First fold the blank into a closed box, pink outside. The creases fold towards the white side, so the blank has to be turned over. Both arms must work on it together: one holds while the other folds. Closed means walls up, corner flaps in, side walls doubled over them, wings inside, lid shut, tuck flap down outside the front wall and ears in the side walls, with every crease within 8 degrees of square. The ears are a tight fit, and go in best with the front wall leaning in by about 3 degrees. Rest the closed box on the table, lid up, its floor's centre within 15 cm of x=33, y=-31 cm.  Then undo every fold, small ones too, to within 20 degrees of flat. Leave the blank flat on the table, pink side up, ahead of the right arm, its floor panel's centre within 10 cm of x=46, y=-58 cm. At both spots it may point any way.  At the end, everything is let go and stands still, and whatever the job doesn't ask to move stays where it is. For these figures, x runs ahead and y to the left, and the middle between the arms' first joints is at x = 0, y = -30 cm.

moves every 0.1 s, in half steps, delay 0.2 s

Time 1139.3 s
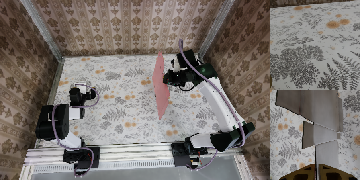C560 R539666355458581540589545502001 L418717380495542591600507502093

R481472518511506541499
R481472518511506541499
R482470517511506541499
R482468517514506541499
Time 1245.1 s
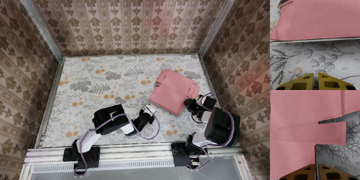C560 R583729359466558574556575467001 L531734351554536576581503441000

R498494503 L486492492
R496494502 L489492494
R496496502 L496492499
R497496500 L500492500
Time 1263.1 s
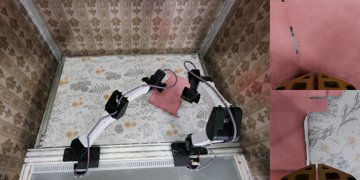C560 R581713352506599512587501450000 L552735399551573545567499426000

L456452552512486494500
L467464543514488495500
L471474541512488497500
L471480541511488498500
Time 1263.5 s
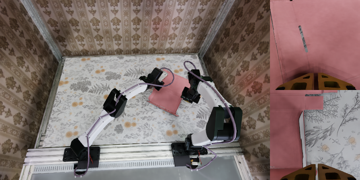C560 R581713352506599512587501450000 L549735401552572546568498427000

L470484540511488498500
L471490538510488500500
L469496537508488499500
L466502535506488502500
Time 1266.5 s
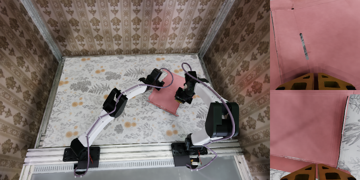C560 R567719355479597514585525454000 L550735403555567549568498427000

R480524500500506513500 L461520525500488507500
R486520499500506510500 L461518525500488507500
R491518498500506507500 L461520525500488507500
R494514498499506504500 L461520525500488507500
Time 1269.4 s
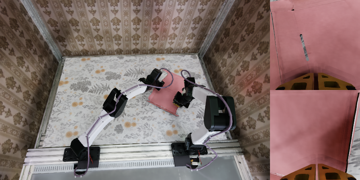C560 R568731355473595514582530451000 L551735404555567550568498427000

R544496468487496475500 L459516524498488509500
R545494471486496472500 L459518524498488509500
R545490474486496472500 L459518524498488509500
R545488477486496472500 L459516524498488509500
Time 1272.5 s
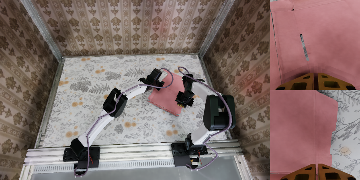C560 R572726350495600500587505451000 L551735404555567550568498427000

R460478477505506504500 L459516524498488509500
R478482483502506501500 L459518524498488509500
R481484486502506501500 L459518524498488509500
R483484490503504502500 L459516524498488509500
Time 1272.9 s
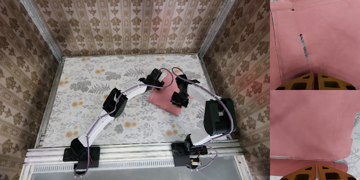C560 R564724348493600503587507452000 L551735404555567550568498427000

R481482488 L459518524498488509500
R481482488505502504500 L459516524498488509500
R483482492506502502500 L459518524498488509500
R483484492506502502500 L459516524498488509500
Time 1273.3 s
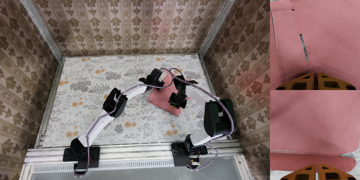C560 R561724347492600502587508451000 L551735404555567550568498427000

R484484495506502502500 L459516524498488509500
R487484498506502502500 L459516524498488509500
R494484498506502502500 L459516524498488509500
R498484499507502500500 L459518524498488509500
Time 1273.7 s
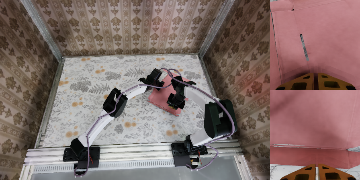C560 R559724346491600503587509451000 L551735404555567550568498427000

R500484500 L459516524498488509500
R502484501 L459518524498488509500
R502484501 L459518524498488509500
R502486501 L459516524498488509500
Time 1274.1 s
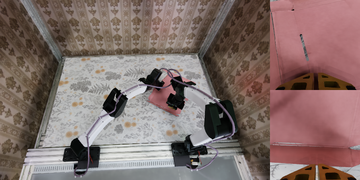C560 R558723345490599504586510450000 L551735404555567550568498427000

R503492500 L459516524498488509500
R502498497 L459516524498488509500
L459516524498488509500
L459518524498488509500
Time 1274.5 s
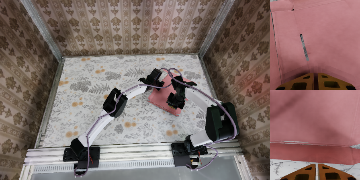C560 R558722346489599506586512450000 L551735404555567550568498427000

R502500497 L459518524498488509500
L459516524498488509500
L459516524498488509500
L459516524498488509500
L459516524498488509500
L459516524498488509500
L459516524498488509500
L459516524498488509500
L459518524498488509500
L459516524498488509500
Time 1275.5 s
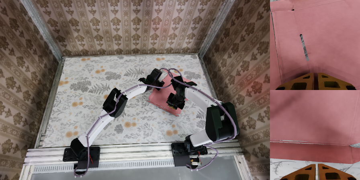C560 R558722345490599506586512450000 L551735404555567550568498427000

R500510500498500499500 L459516524498488509500
R498520496498500496500 L459518524498488509500
R496530495496500495500 L459516524498488509500
R495538494495500494500 L459516524498488509500
R496536499 L459518524498488509500
R496534502 L459518524498488509500
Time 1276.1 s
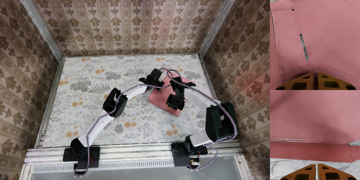C560 R557723343492600504587509451000 L551735404555567550568498427000

R496532505500502497500 L459518524498488509500
R496530505499502494500 L459516524498488509500
R494530505 L459518524498488509500
R495530504 L459518524498488509500
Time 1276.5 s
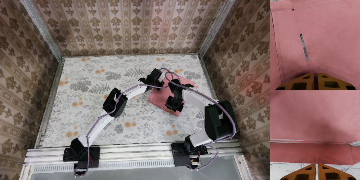C560 R557726342494600502587506451000 L551735404555567550568498427000

R496534502498502496500 L459518524498488509500
R498536503 L459518524498488509500
R498530503 L459518524498488509500
R499528504500500497500 L459518524498488509500
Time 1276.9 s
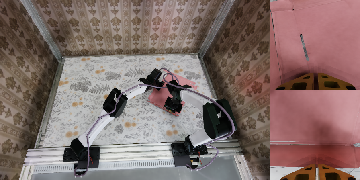C560 R556729342496600501587504450000 L551735404555567550568498427000

R496528505 L459516524498488509500
R496528505500500497500 L459516524498488509500
R496530502498500496500 L459516524498488509500
R498530503 L459516524498488509500
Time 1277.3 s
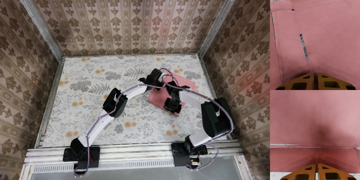C560 R556731341497600501587503451000 L551735404555567550568498427000

R499530502 L459516524498488509500
R500524503 L459516524498488509500
R500520503 L459516524498488509500
R499518504 L459516524498488509500
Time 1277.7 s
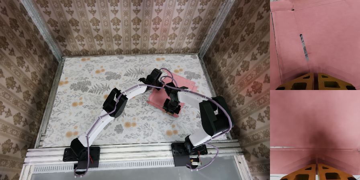C560 R556733341498600501587502451000 L551735404555567550568498427000

R500518503 L459518524498488509500
R500516503 L459518524498488509500
R500516503 L459516524498488509500
R500514503 L459518524498488509500
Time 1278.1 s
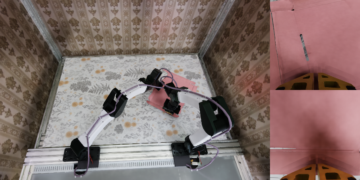C560 R555734341498600501587502451000 L551735404555567550568498427000

R500508503 L459518524498488509500
R500506503 L459516524498488509500
R502506501 L459518524498488509500
R500506500 L470512520498490509500
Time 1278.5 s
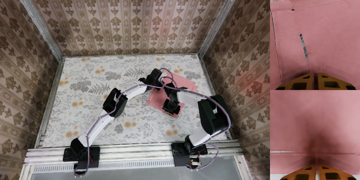C560 R555735341498600500587502451000 L551735404555567550568498427000

R501506498 L480506513498492509500
R501506498 L490498507498494509500
R501506498 L499494502501494508500
R501506498 L497474500502494507500
R501504498 L495456504502494507500
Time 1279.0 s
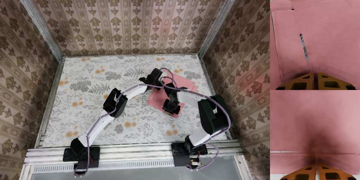C560 R555735341498600500587502451000 L551735404554568549568498427000

R501506498 L491438508502494504500
R501506498 L493420510503494502500
R501506498 L496424512506494499500
R501504498 L502424517509496494500
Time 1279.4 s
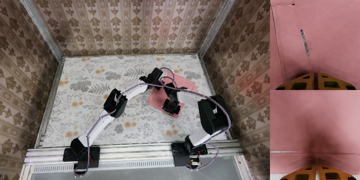C560 R555735341498600500587502451000 L549734402550573547569499428000

R501506498 L509424522514496491500
R501506498 L513424522516496489500
R501506498 L513424522516496489500
R501506498 L512424524517496488500
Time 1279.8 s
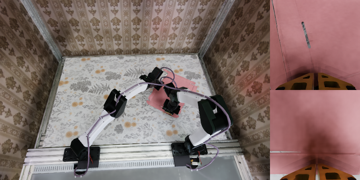C560 R555735341498600500587502451000 L548734401548575545569499428000

R501506498 L515426524515496486500
R501506498 L516430522515498486500
R501506498 L518430519514498485500
R501504498 L516442515512500487500
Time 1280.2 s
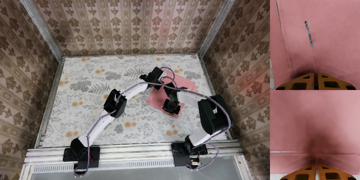C560 R555735341498600500587502451000 L547733402547575547570501429000

R501504498 L512452511508500489500
R501506498 L510458507507500490500
R501506498 L506464505505500494500
R501506498 L506468502504500495500
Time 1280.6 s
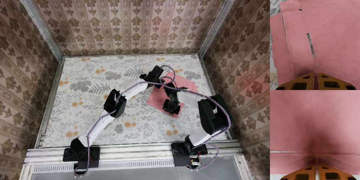C560 R555735341498600500587502451000 L548730404549572549570501429000

R501506498 L503474500
R501506498 L502484501
R501506498 L500492500
R501506498
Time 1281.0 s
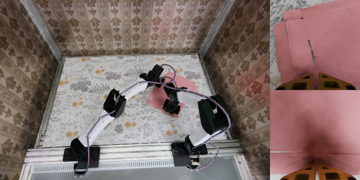C560 R555735341498600500587502451000 L549726404550570551570501429000

R501506498
R501506498 L490504507
R501506498 L480506513500496500500
R501506498 L476506515
R501506498 L480508510
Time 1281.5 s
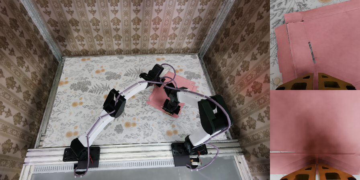C560 R555735341498600500587502450000 L549725405550570551570501429000

R501506498 L476514515
R501506498 L476520512496496502500
R501504498 L476526509495496504500
R501506498 L474528508495498504500
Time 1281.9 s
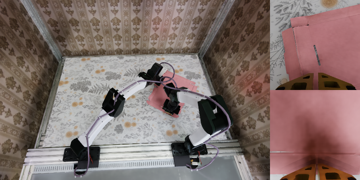C560 R555735341498600500587502450000 L548723406551568553571501430000

R501506498 L475528506495498504500
R501504498 L478524506
R501506498 L484520505
R501506498 L489520502
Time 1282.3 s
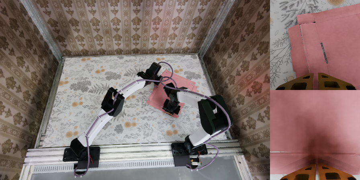C560 R555735341498600500587502450000 L545724408549569553573501431000

R501506498 L491518498
R501506498 L491518498
R501506498 L491518498
R501504498 L491518498
R501504498 L491518498
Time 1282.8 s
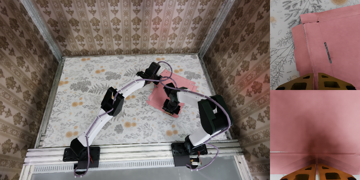C560 R555735341498600500587502450000 L544724409549569554573501432000

R501506498 L494514498
R501506498 L498506499
R501506498
R501504498 L504498498
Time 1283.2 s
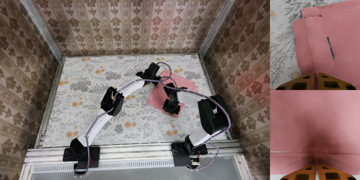C560 R555735341498600500587502450000 L543727409548570553573501432000

R501504498 L504498498
R501506498 L503498500
R501506498
R501506498
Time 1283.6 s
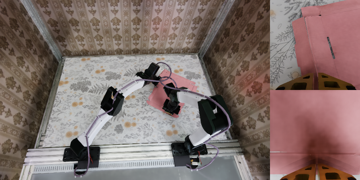C560 R555735341498600500587502450000 L543727409548570553573501432000

R501506498 L500508500
R501504498 L500518500
R501506498 L500530500
R501506498 L500540497
R501504498 L498538499
R501506498 L498538499
R501504498 L498538499
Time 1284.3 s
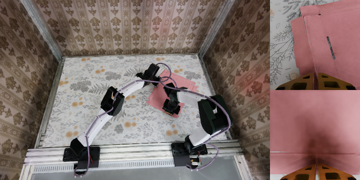C560 R555735341498600500587502450000 L543729409549569553573501432000

R501504498 L498542496
R501506498 L496548495
R501504498 L495554494
R501506498 L496552495
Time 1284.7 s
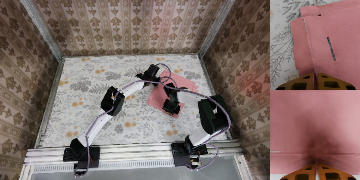C560 R555735341498600500587502450000 L543730409550568554573501432000

R501506498 L495554496
R501504498 L496556495
R501504498 L495564494495500506500
R501506498 L493564492495500506500
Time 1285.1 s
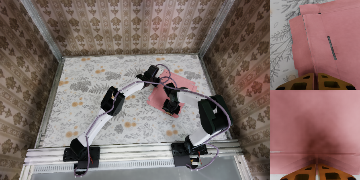C560 R555735341498600500587502450000 L544731409550567554573501432000

R501506498 L493564492495500506500
R501506498 L492562491494500508500
R501504498 L493556492494500508500
R501506498 L493554492494500508500
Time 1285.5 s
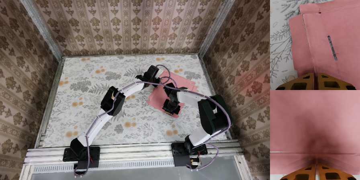C560 R555735341498600500587502450000 L544732409550567555573501432000

R501504498 L493554492494500508500
R501504498 L493554492494500508500
R501506498 L495552494495500506500
R501506498 L495550494494500505500
R501506498 L495542494494500505500
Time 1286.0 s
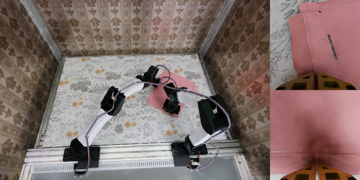C560 R555735341498600500587502450000 L544732409550567555573501432000

R501504498 L495532494495498504500
R501506498 L495530494494500505500
R501504498 L493530492494498505500
R501506498 L493508492494498505500
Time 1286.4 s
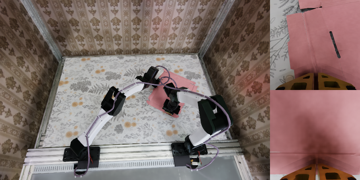C560 R555735341498600500587502450000 L544734410550567555573501432000

R501506498 L493488492494500505500
R501506498 L492468494494500505500
R501506498 L493448492494500505500
R501504498 L495430494
R501504498 L498412499
R501504498 L500416503
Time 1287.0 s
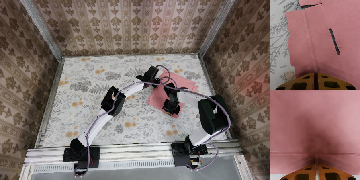C560 R555735341498600500587502450000 L543734408548570552573501432000

R501506498 L502430501
R501506498 L498450499
R501504498 L497458498
R501504498 L499454502
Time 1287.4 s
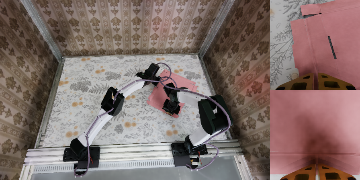C560 R555735341498600500587502450000 L543729409548571552573501432000

R501506498 L500452503
R501504498 L502450504504498495500
R501506498 L505450504506498495500
R501506498 L505452506506498495500
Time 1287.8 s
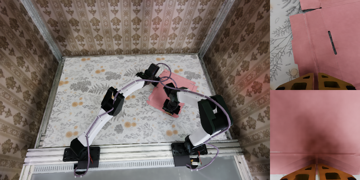C560 R555735341498600500587502450000 L542729408547572551573501432000

R501504498 L504460505505498494500
R501504498 L501460506505498494500
R501504498 L502466504504500495500
R501506498 L503472502
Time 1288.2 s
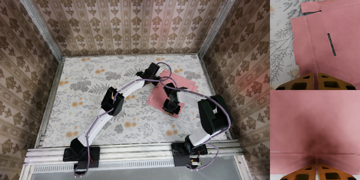C560 R555735341498600500587502450000 L542727408547572551573501432000

R501504498 L502486501
R501506498
R501504498
R501504498
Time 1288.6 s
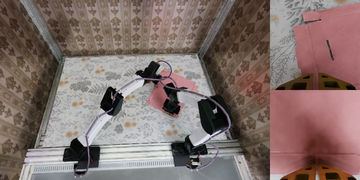C560 R555735341498600500587502450000 L543724409548570553573501432000

R501506498 L494498491
R501504498 L486496485
R501504498 L481494478501500498500
R501506498 L482490481
R501506498 L486490485506500495500
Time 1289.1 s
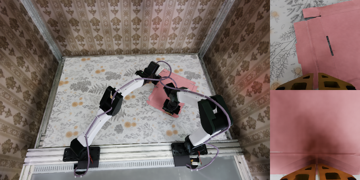C560 R555735341498600500587502450000 L540723406547572551573501432000

R501504498 L488494486506500495500
R501504498 L482496481506500495500
R501506498 L478496476505500496500
R501504498 L475492473505500496500
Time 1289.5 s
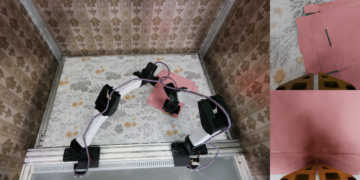C560 R555735341498600500587502450000 L537721403548571552573501432000

R501504498 L477486475506500495500
R501504498 L475488473506500495500
R501506498 L473490472506500495500
R501506498 L473494472505500496500
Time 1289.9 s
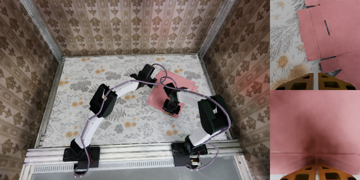C560 R555735341498600500587502450000 L532718397548570553573501432000

R501504498 L473496472
R501504498 L475496473
R501506498 L478500476
R501506498 L483504480504500498500
